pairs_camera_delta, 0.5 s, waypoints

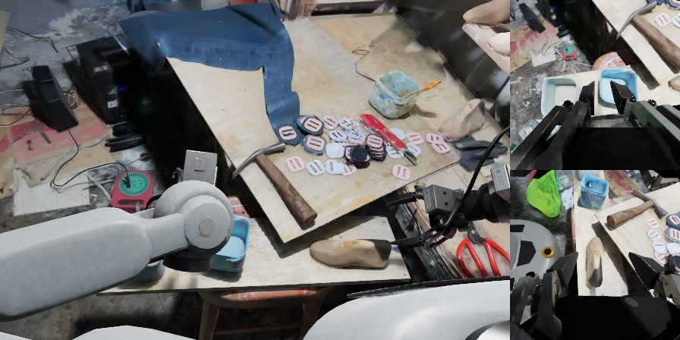R 268 106 848, -75 27 60, 6 -88 47, 79. L -100 75 804, -8 5 100, 99 12 7, 27. Camera 838, 9 -58 -81

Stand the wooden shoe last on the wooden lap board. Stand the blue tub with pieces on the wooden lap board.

done
